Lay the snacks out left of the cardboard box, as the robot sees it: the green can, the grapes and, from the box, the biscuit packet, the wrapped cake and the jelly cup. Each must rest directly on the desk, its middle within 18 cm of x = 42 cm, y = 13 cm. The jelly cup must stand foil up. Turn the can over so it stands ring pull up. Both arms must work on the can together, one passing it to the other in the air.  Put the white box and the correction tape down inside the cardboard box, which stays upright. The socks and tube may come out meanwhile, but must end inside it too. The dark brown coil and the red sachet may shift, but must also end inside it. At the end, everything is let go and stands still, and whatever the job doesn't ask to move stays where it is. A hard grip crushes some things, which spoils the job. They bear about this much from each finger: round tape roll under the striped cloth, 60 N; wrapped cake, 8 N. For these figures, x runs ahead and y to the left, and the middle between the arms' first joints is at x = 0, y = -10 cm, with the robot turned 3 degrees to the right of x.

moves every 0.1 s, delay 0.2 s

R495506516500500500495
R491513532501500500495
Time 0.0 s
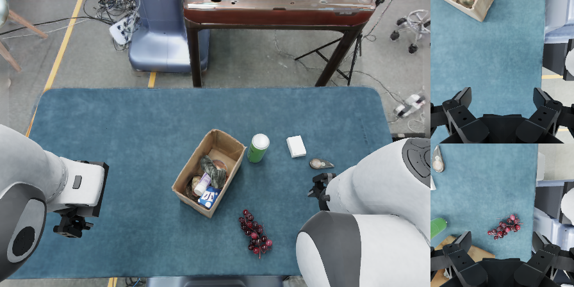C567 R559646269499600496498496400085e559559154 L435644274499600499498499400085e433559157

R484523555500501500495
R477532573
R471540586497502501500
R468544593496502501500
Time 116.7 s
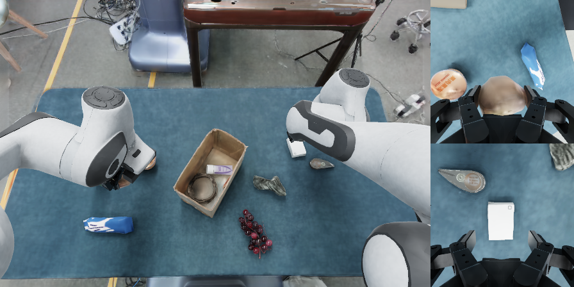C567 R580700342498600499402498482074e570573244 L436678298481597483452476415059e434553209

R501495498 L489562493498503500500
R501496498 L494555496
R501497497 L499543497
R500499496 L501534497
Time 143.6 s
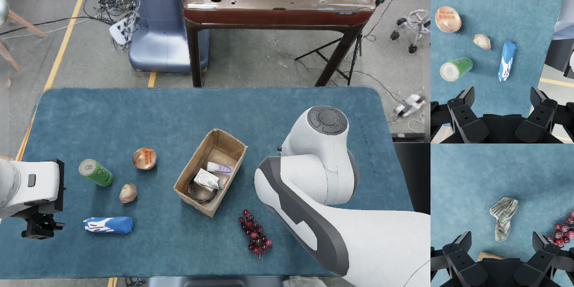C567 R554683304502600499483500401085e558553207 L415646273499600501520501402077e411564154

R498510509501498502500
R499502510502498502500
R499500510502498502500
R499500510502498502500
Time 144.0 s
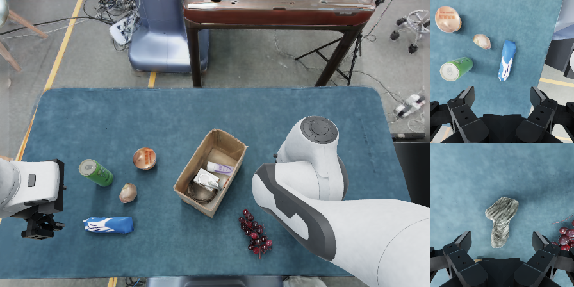C567 R553691303502600498484499401085e558555213 L415646273499600501520501402077e411564154

R499501508
R498502506
R496503504
R496503503
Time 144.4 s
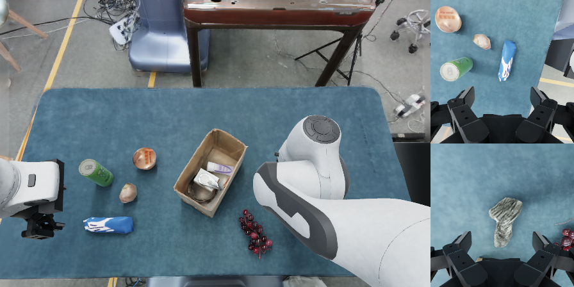C567 R554690305501600500486500401085e558555214 L415646273499600501520501402077e411564154

R496503501
R497502501
hold
hold
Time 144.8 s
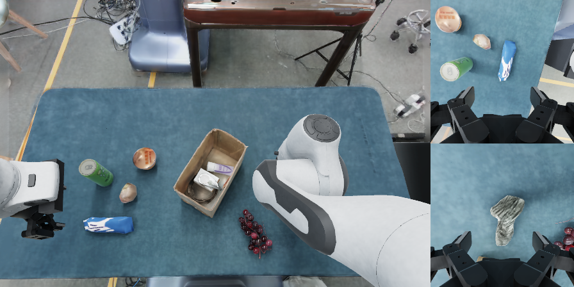C567 R553691306500600500486500401085e558555215 L415646273499600501520501402077e411564154

hold
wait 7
R500512499500508500500
R500526499500516500500
R500540498500519500500
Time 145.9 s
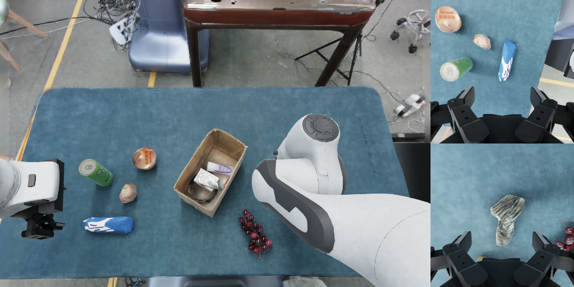C567 R553691306500600500485500401085e558555216 L415646273499600501520501402077e411564154

R499551497499518500500
R499555496499512499500
R499554497499507499500
R499547498499504499500
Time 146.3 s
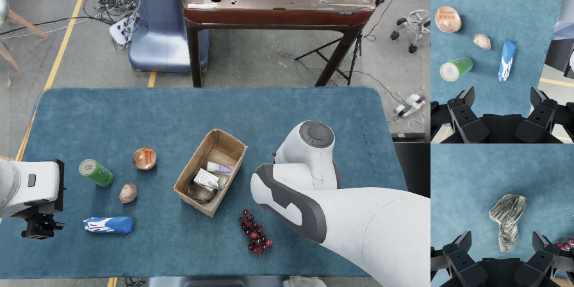C567 R553700306499600501470500405085e558558222 L415646273499600501520501402077e411564154

R500540500
R500525502
R500513504
R499505504500501499460
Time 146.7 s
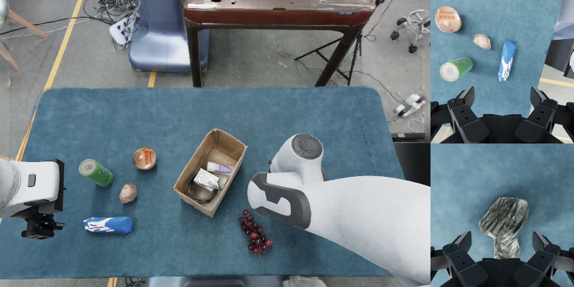C567 R553714304499600500466499406085e558563232 L415646273499600501520501402077e411564154

R499501504501501498460
R499500503501501498460
R500501501500500498460
R500501500500500499460
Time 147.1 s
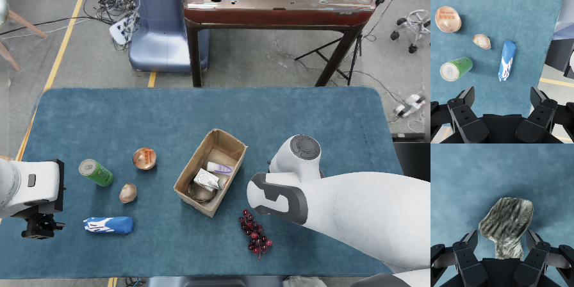C567 R553716305499600500465499406061e558565234 L415646273499600501520501402077e411564154

R501501499500500499460
R502501499500500500470
R502502499500500500470
R501502499500499500471
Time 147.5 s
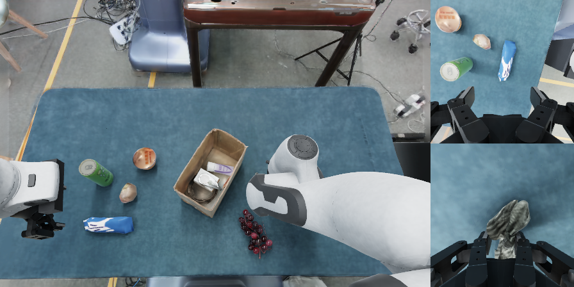C567 R552716306500600500465500406030e558565234 L415646273499600501520501402077e411564154

R501502499
hold
hold
hold
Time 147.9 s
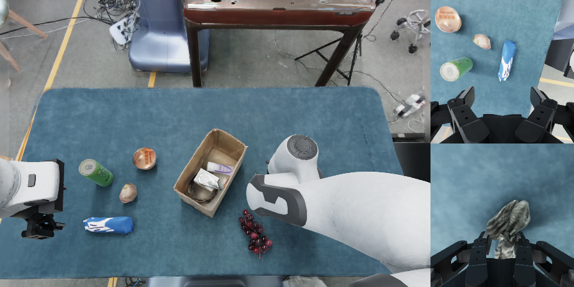C567 R552716306500600500465500406029e558564234 L415646273499600501520501402077e411564154

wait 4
R501487499
R501474499
R501459499
R500445499
R498425498500500500490
R496410497
R494400495500501501490
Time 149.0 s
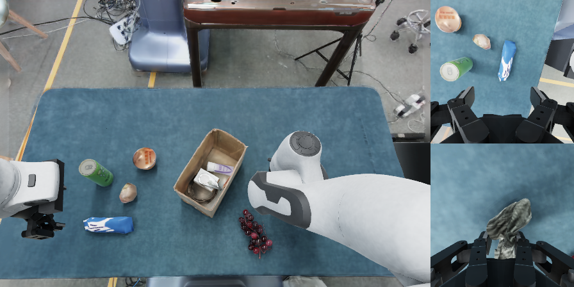C567 R553710306501600500465500406029e558562230 L415646273499600501520501402077e411564154

R492395494
R473405492500510502490
R455418491500518503490
R430446490500529503490
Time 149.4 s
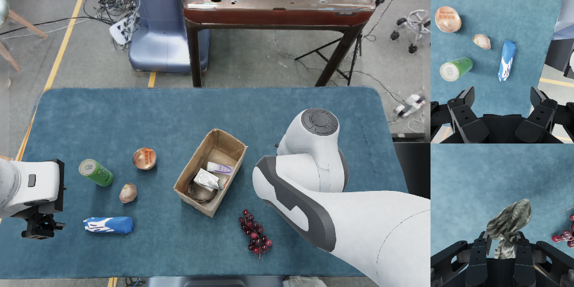C567 R554686308503600500464501407029e558555214 L415646273499600501520501402077e411564154

R412469489500535504490
R403485489499539504490
R401492489498540504490
R407493491498540504490
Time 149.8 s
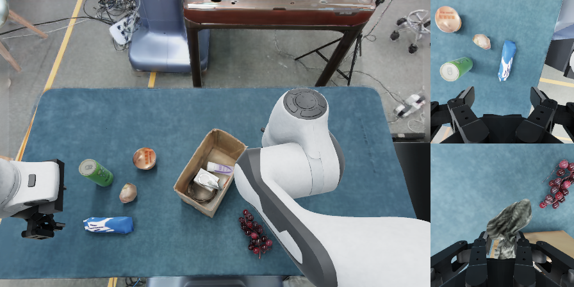C567 R538670307503600502440504420029e555552203 L415646273499600501520501402077e411564154

R412493495498538504490
R427491497497532504490
R440489498497526503490
R462490498497517503490
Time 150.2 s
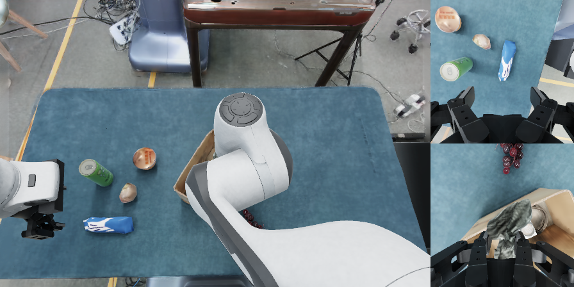C567 R512670305502600503414504449029e552553205 L415646273499600501520501402077e411564154

R478491498497509502490
R488492496497505501490
R491492495497503501490
R491492494497502501490
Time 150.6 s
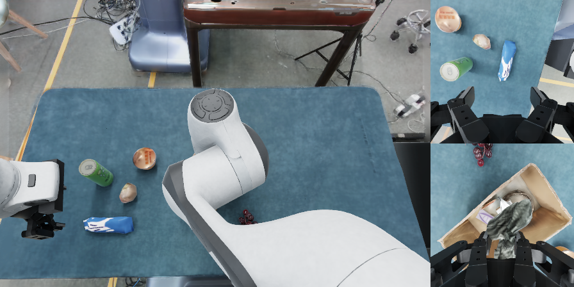C567 R501669306501600502407502463029e550554209 L415646273499600501520501402077e411564154

R491492494497502501490
R491493495
R491495495
R494497496
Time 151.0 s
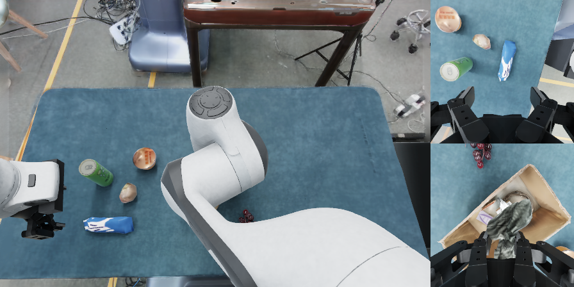C567 R501668305501600501406502465029e550554209 L415646273499600501520501402077e411564154

R497499497
hold
hold
hold
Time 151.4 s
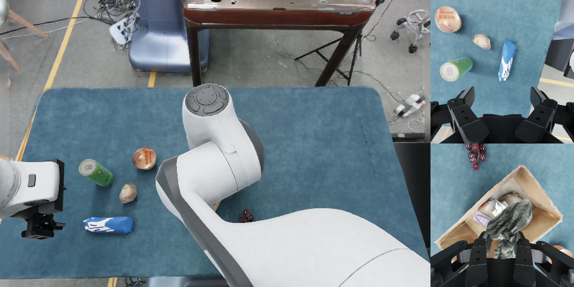C567 R499667305500600499406500466029e549554209 L415646273499600501520501402077e411564154

hold
R501517499
R501533499
R500551499
R500564500
R501565501
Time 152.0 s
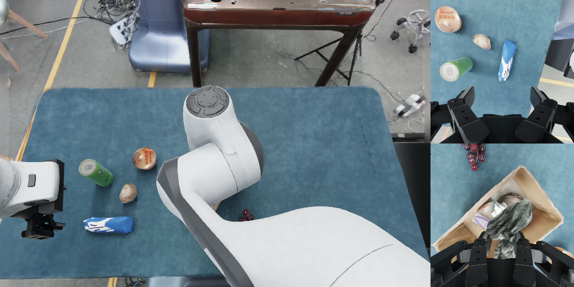C567 R499670304500600499406499466029e549554211 L415646273499600501520501402077e411564154

R502561503502498499490
R503553504503498498490
R503546505503498498490
R503537504503498498490
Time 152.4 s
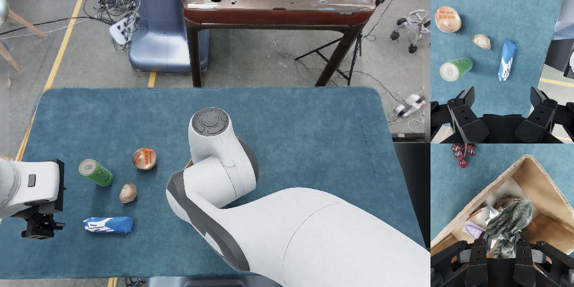C567 R498688303498600497406497467029e547558220 L415646273499600501520501402077e411564154

R502529504504498498490
R502519504504498498490
R502510504504498498490
R503504503504498498490
